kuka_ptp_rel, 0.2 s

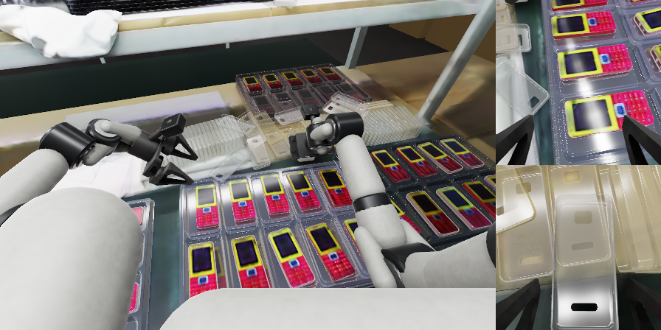R joints -8 1 -9 -105 7 74 2, 620 -111 34, 60 12 -79, 19 -98 -1, 74. L joints 4 66 8 -123 24 13 -79, 460 194 117, 2 -77 -64, -100 -2 -1, 75. Torso joints 562. Base. Camera 65 59 535, 70 0 -72, 0 -100 0

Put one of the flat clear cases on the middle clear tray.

R: PTP_REL {A1 0.36, A2 0.00, A3 0.00, A4 0.00, A5 -0.28, A6 -0.05, A7 0.00}
R: GRIP(67.8)
